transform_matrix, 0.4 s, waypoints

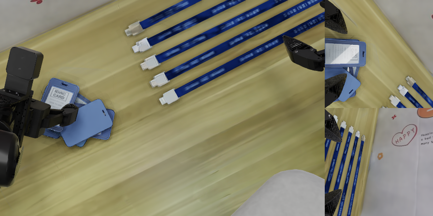R 377 -320 239, 78 26 -58, 28 -96 -5, 92. L 489 149 70, 31 -31 -90, -70 -71 0, 82. Camera 192 41 1020, 18 -9 -98, -44 -90 0
right matrix: 0.563 0.284 0.776 0.377 0.128 -0.958 0.257 -0.320 0.816 -0.045 -0.576 0.239; gripper: 0.092
left matrix: 0.637 -0.705 0.311 0.489 -0.632 -0.709 -0.312 0.149 0.441 0.002 -0.898 0.070; gripper: 0.082

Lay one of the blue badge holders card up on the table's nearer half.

left matrix: 0.628 -0.712 0.315 0.487 -0.642 -0.702 -0.306 0.150 0.439 -0.010 -0.898 0.030
